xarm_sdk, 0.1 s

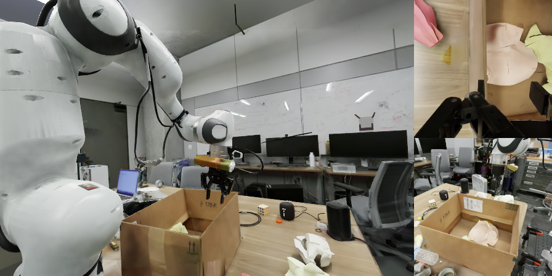R 480 -12 311, -2 16 -99, -20 97 17, 55. Camera -91 -386 538, 82 57 3, 57 -82 -6
arm.set_servo_cartesian([479.9, -11.7, 311.5, 170.5, 0.7, -168.2])
arm.set_gripper_position(547)

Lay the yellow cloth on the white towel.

arm.set_servo_cartesian([492.8, 27.6, 301.1, 171.1, -0.2, -169.6])
arm.set_gripper_position(550)
